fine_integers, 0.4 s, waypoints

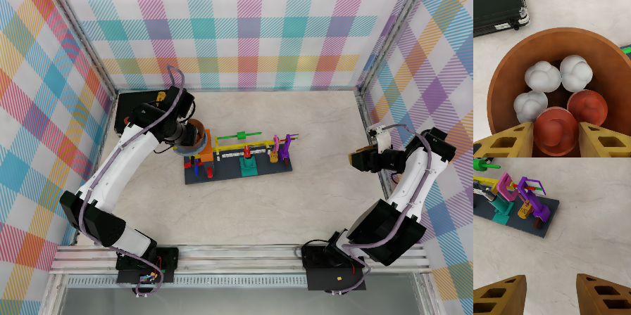R 256 -355 241, 54 54 -64, 51 -82 -25, 36. L 319 170 256, 45 -4 -89, -12 -99 -2, 31. Camera -163 1 960, 50 1 -87, -1 -100 -1
25627,-35497,24082,-24414,-5495,-9869,3567,31924,16958,25600,30398,-1862,7267,3104

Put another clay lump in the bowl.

25620,-35481,24087,-24400,-5489,-9866,3568,32303,16656,26181,29876,-1878,8234,0
